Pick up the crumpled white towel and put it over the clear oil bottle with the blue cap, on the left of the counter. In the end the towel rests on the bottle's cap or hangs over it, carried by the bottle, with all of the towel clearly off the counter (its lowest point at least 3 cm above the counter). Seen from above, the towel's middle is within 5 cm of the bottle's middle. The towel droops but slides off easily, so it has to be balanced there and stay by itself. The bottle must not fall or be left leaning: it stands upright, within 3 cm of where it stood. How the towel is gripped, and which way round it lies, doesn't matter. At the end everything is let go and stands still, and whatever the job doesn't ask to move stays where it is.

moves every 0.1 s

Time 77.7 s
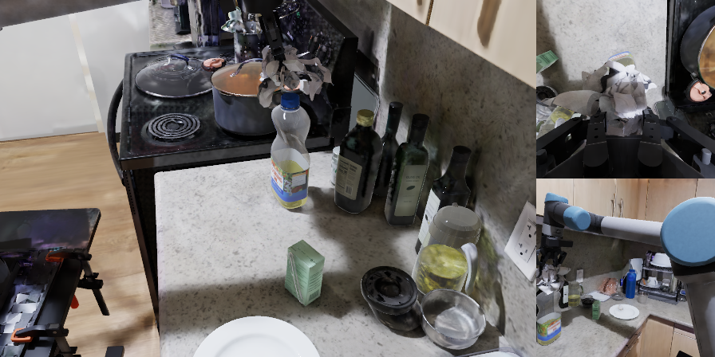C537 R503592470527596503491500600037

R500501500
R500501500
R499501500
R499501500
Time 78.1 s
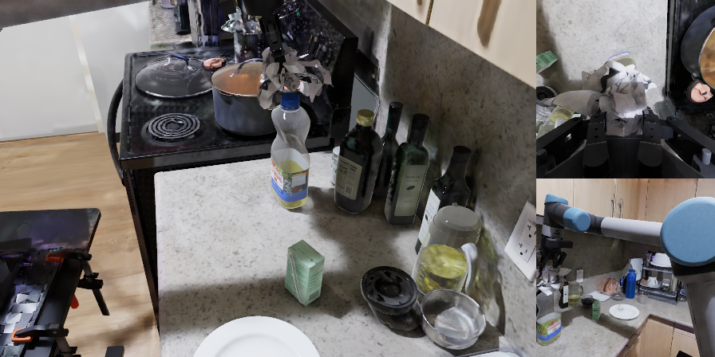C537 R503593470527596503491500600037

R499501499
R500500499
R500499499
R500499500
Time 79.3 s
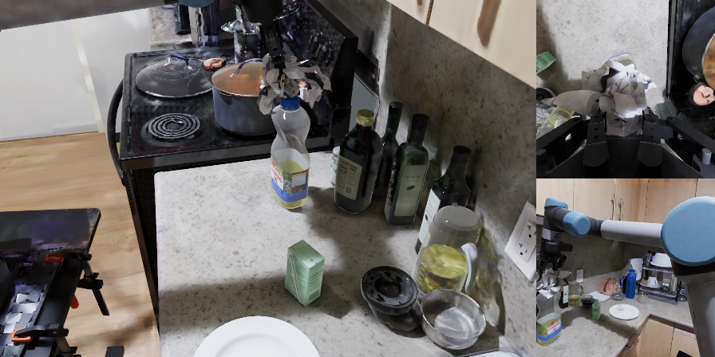C537 R503597470527596503491500600037

R499500499
hold
R500499499
R500498499
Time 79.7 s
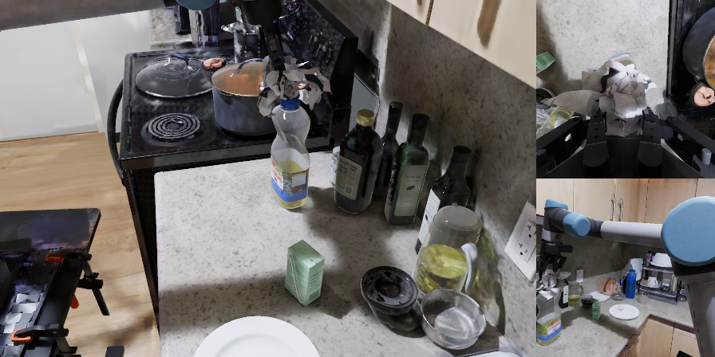C537 R503597470527596503491500600037

R499499499
R499500499
hold
R500500500
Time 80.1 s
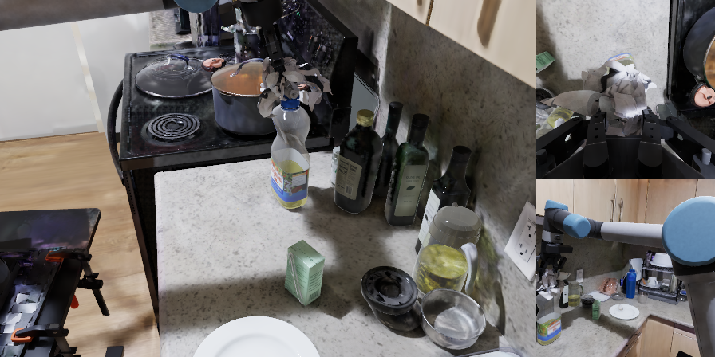C537 R503598470527596503491500600037

hold
R500499500
R499498500
R499497500
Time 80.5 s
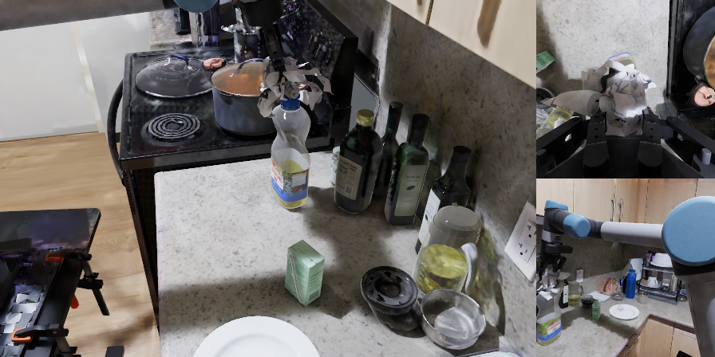C537 R503598470527596503491500600037

R499497500
R499497500
R500498500
R500498500
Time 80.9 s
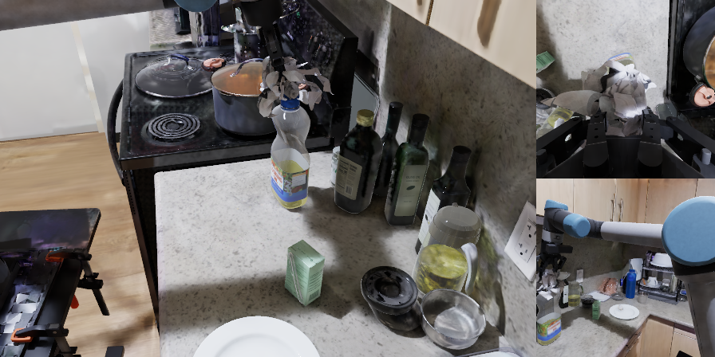C537 R503598470527596503491500600037

R500498500500500500514
R499498501500500500505
R499498502500500500512
R500499503500500500508
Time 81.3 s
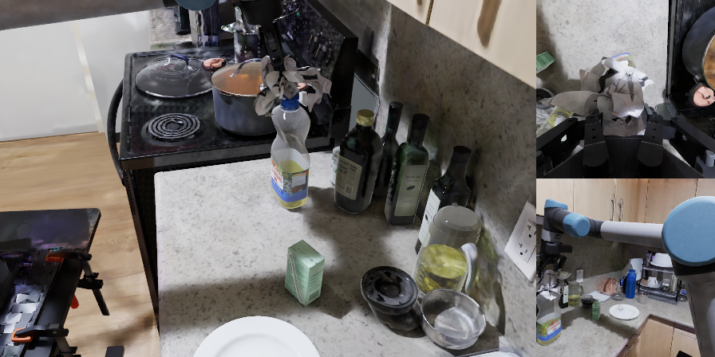C537 R503597471527596503491500600044

R500499503500500500512
R500499503500500500509
R500500502500500500515
R500500502500500500508
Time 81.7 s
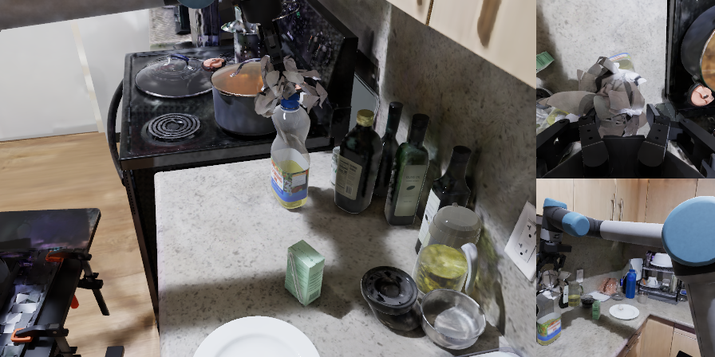C537 R503597472527596503491500600060

R500500501500500500507
hold
hold
hold
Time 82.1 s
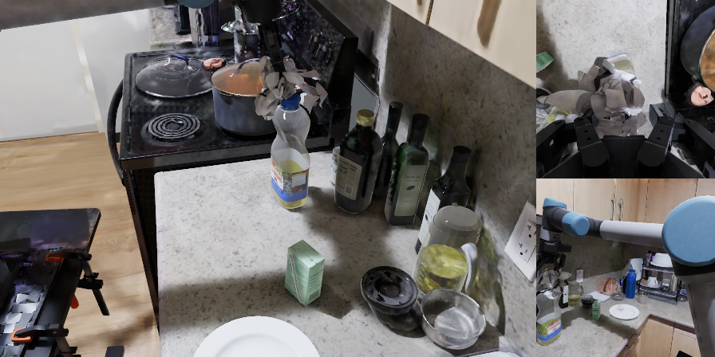C537 R503597472527596503491500600064

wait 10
R500499500
R499498501
R499496501
R499495501
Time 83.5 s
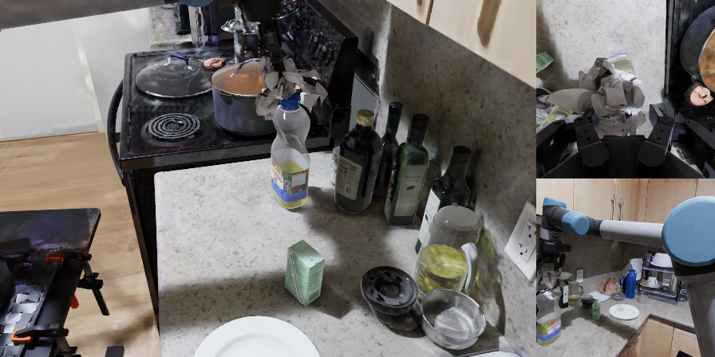C537 R503596472527596503491500600064

R499494500
R498495500
R499497500
R499498500
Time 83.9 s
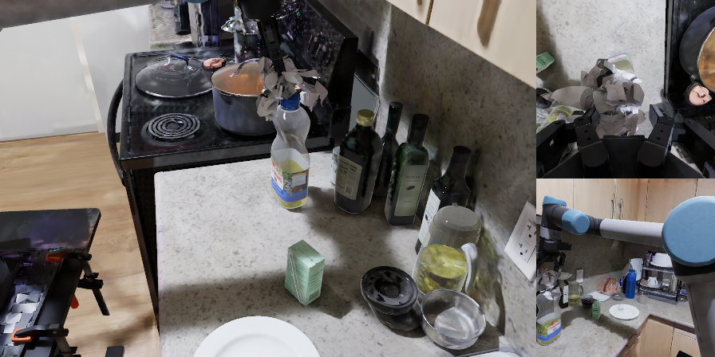C537 R502595472527596503491500600064

R499498500
hold
R499498500
hold
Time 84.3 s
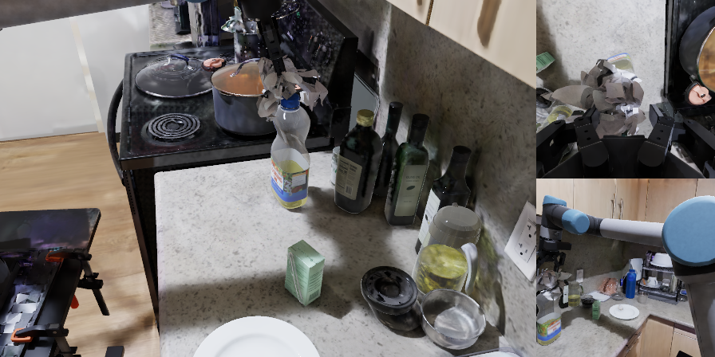C537 R502595472527596503491500600064

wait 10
R500501500500500500508
R500501500500500500508
R500501500500500500508
hold
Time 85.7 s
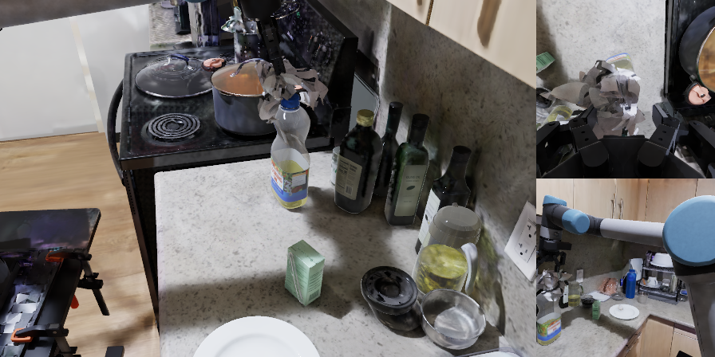C537 R502595472527596503491500600072

hold
hold
hold
hold
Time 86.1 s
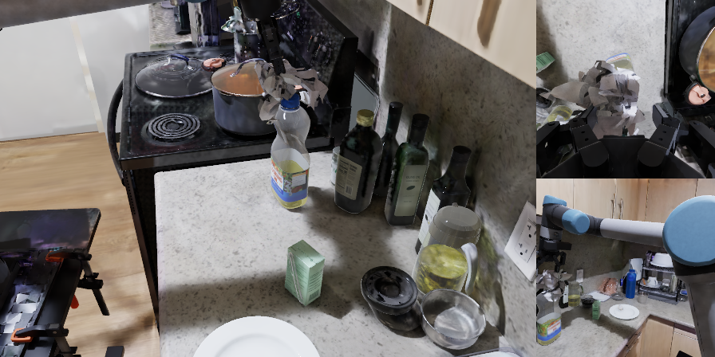C537 R502595472527596503491500600072

hold
hold
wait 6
R501501500500500500495
R501503500500500500495
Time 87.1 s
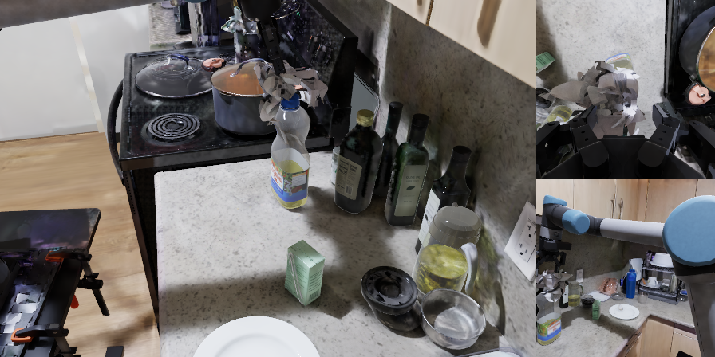C537 R502595472527596503491500600070

R501505500500500500488
R500507499500500500493
R500506499500500500485
R501505498500500500491
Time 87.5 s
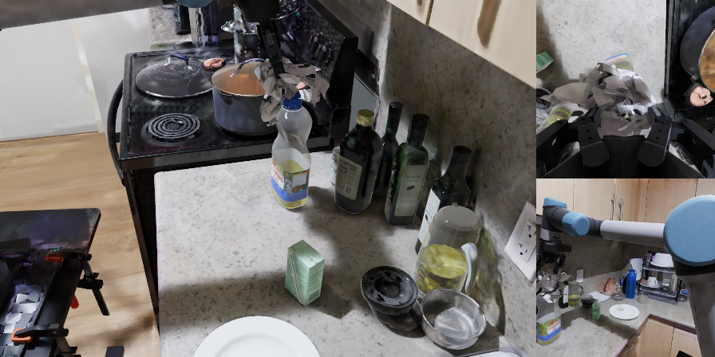C537 R502597472528596503491500600056

R501502498500500500484
R501501497500500500492
R500500498500500501460
R501500498500500501460
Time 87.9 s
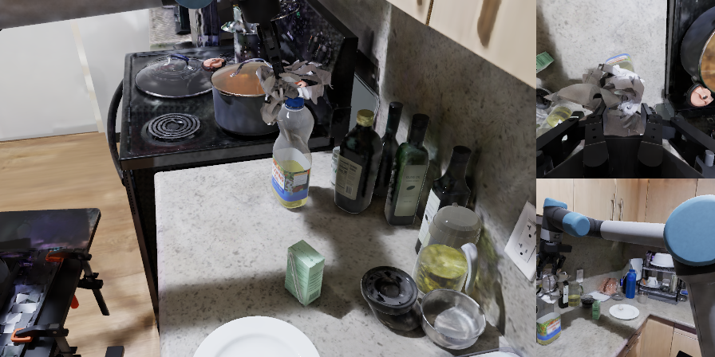C537 R502597472527596503490500600036

R501500499500500500460
R501501498500500500470
R501502498500500500470
R501501499500500501470
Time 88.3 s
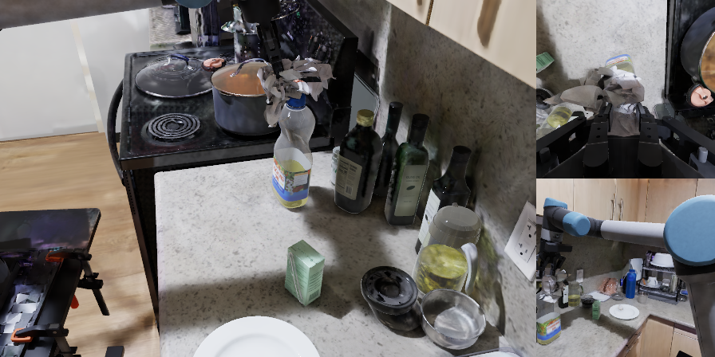C537 R502597472527596503490500600030

hold
hold
hold
hold
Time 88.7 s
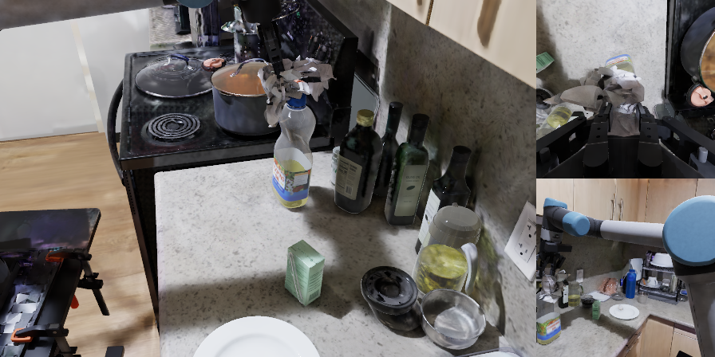C537 R502597472527596503490500600030

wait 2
R498500500
R497500499
R495499499
R494499499
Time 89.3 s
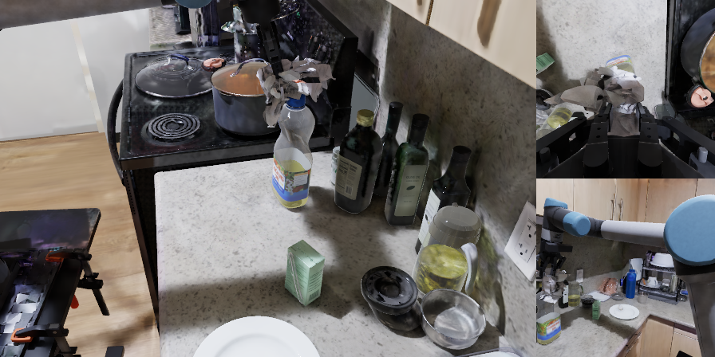C537 R502597471527596503490500600029

R494498500
R493497500
R493496500
R492494500
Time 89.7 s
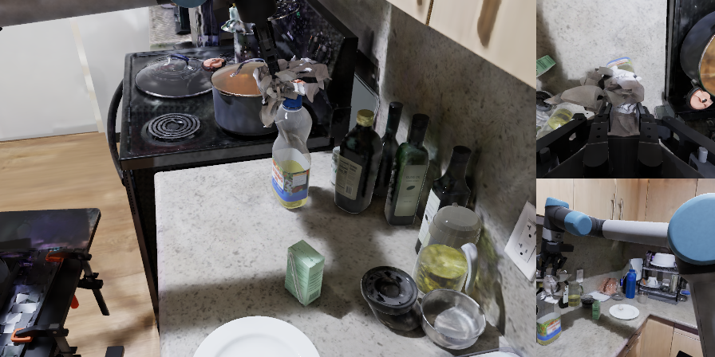C537 R500597471527596503491500600029

R494492501
R494491501
R495489501
R495487501
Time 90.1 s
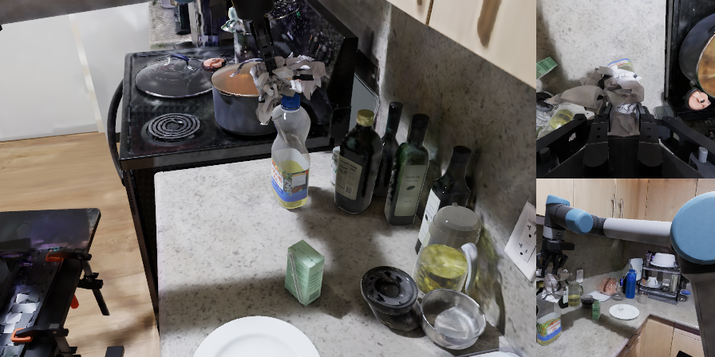C537 R498595471526596503491500600029

R496486501
R497485502
R498488502
R499492502
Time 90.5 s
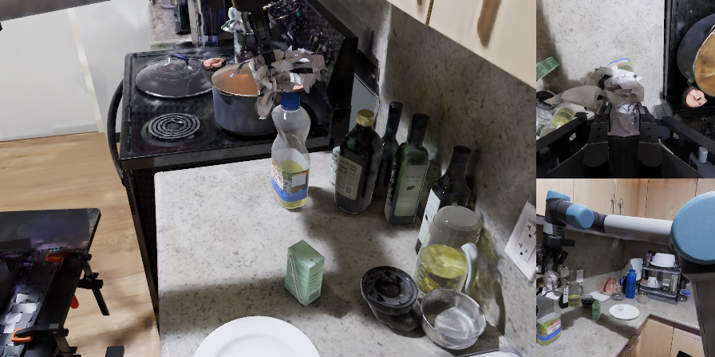C537 R498591471526596503491500600029

R499496501
R499496501
R499497501
R499498501
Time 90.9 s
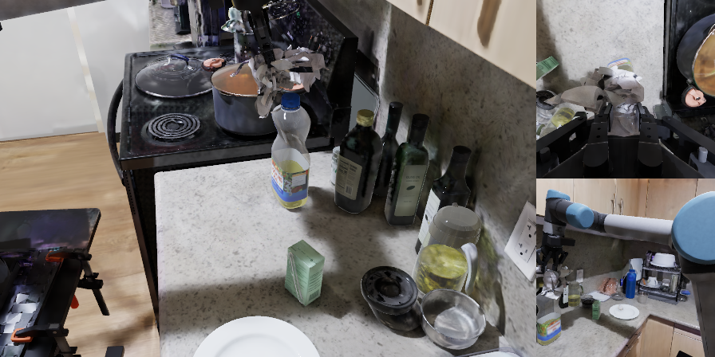C537 R498591471527596503490500600029

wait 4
R501500500502500500490
R502501501503500501490
R503503501506499503490
R503504501507499504490
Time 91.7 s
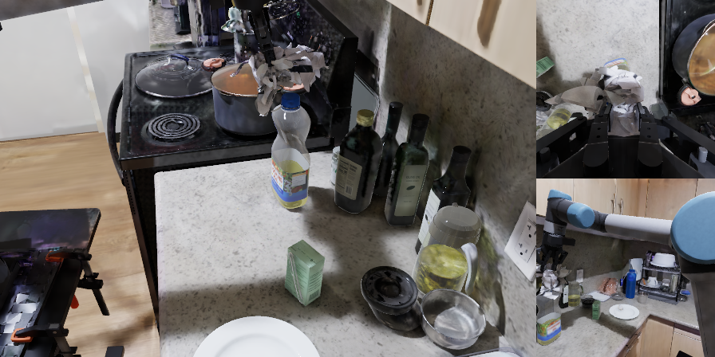C537 R498590472525596508490495599029

R504505500508499505490
R505506500507499505490
R505506500506499505490
R504506500506499504490
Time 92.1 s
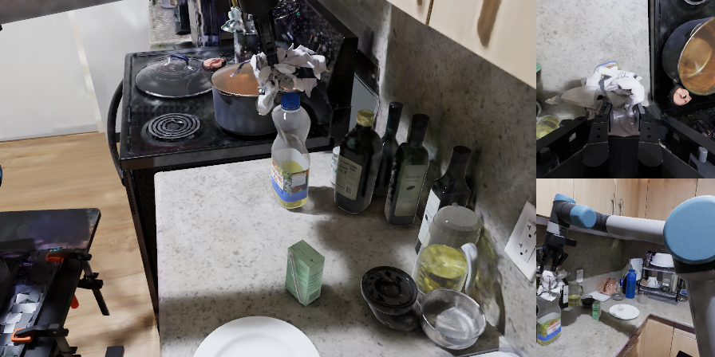C537 R499591472520597516489486598029

R503505499503500502490
R502504498
R502505498
R501504499
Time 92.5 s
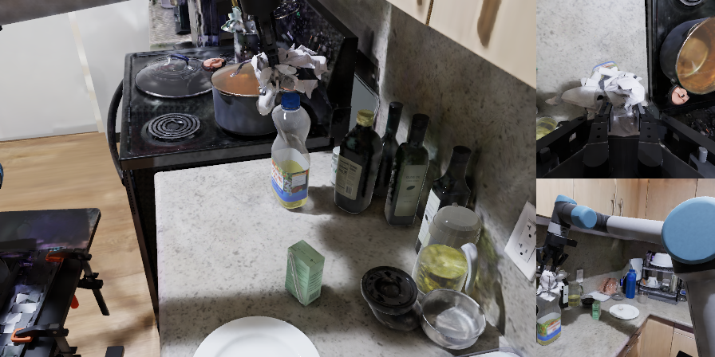C537 R499591472519596518489484598029

R501504499
R501503499
R501502500
hold
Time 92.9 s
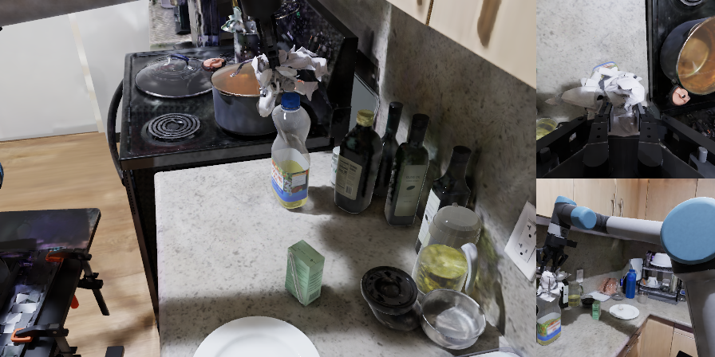C537 R499592472519597518489484598029

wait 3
R500501500
R500502500
R500503501
R501502501
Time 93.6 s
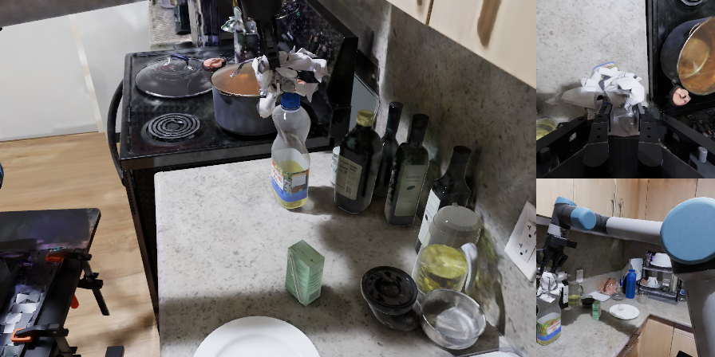C537 R500593472519597518489484598029

R501502501
R500503501
R500503501
R499503501
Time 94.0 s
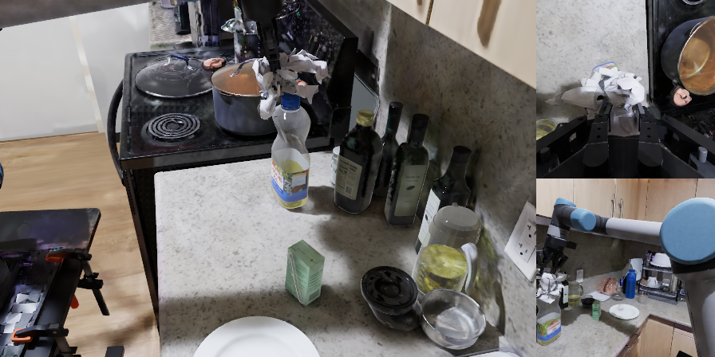C537 R500594472519597518489484598029

R499502501
R499502501
R499501501
R499501501
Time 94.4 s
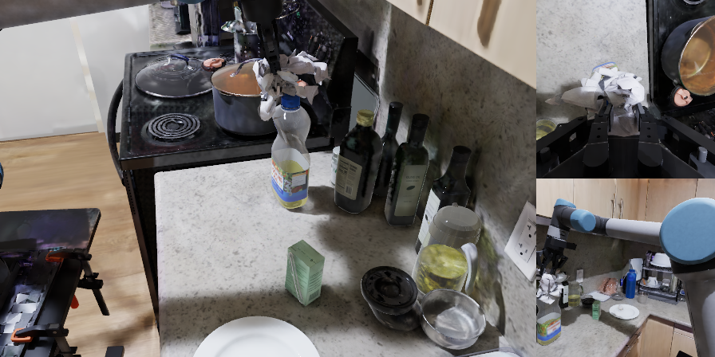C537 R500595472519597518489484598029

R499502501
R500500500
R500500500
hold
